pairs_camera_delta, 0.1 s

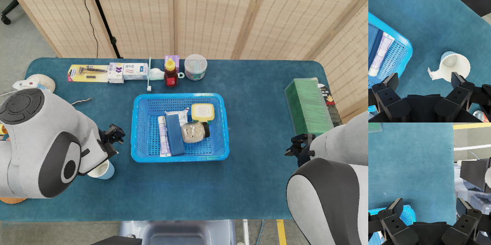R 266 124 526, -3 39 92, -9 92 -39, 85. L -230 83 633, 6 34 94, -81 57 -15, 85. Camera 826, 2 -39 -92

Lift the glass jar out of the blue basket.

R: position x=+0 y=+0 z=+0 | L: position x=+42 y=-21 z=+18 rotation rx=-1.4 ry=-5.3 rz=-8.7 grip=-1
